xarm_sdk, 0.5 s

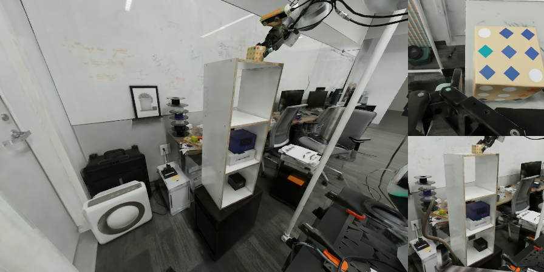R 653 -64 318, 6 76 -65, 100 -9 -1, 88. Camera 170 517 215, 78 -49 -40, -52 -85 3
arm.set_servo_cartesian([653.0, -64.3, 318.3, -179.6, -49.3, 84.7])
arm.set_gripper_position(847)

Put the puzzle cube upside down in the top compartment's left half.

arm.set_servo_cartesian([652.5, -64.1, 330.0, -179.7, -52.1, 85.6])
arm.set_gripper_position(850)
